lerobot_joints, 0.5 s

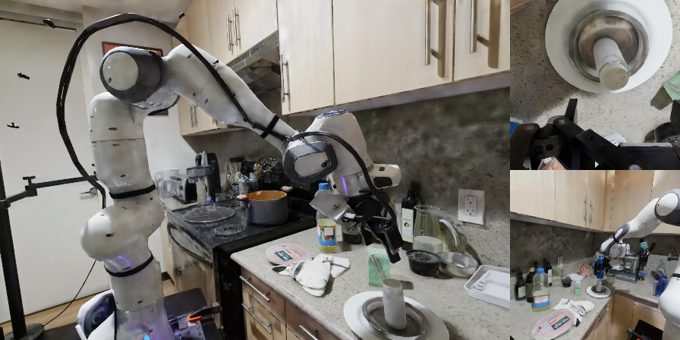R joints -27 -1 -2 -133 10 151 -22, 525 -270 139, 33 -8 -94, 27 96 1, 88. Camera 32 -665 411, 41 90 -11, 90 -42 -6
{"j1.pos": -26.5, "j2.pos": -1.1, "j3.pos": -1.8, "j4.pos": -132.7, "j5.pos": 9.6, "j6.pos": 150.8, "j7.pos": -21.9, "grip.pos": 100}

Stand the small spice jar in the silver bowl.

{"j1.pos": -25.7, "j2.pos": -1.7, "j3.pos": -2.4, "j4.pos": -134.3, "j5.pos": 8.6, "j6.pos": 151.9, "j7.pos": -20.5, "grip.pos": 100}
